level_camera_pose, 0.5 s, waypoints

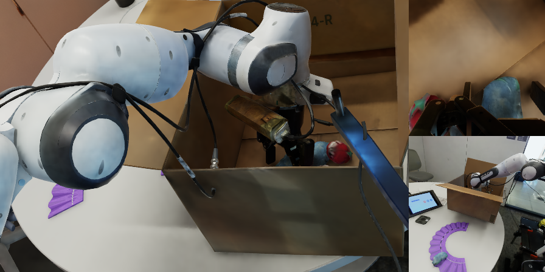R -155 850 716, -30 92 -24, -62 1 79, 74. Camera 871, -26 67 69, 93 36 0
R461712429470592476438501579074

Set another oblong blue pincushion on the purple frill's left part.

R463714430472593478438500579034
